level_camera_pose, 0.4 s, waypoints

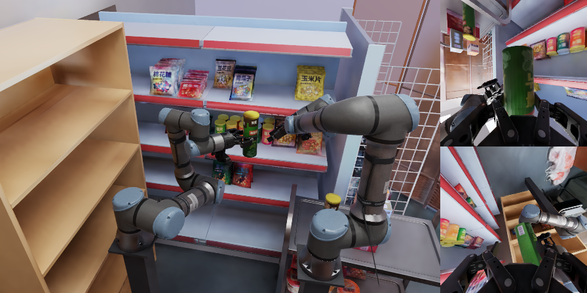R 227 793 1310, -78 62 6, -25 -23 -94, 87. L 139 765 1289, 84 11 54, -54 0 84, 68. Camera 1272, 0 54 84, 100 0 0
R557698577422562506475477406087 L535691572584511554446500584068

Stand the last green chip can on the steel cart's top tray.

R553677570411544511488500401087 L535691572583511554446500584027
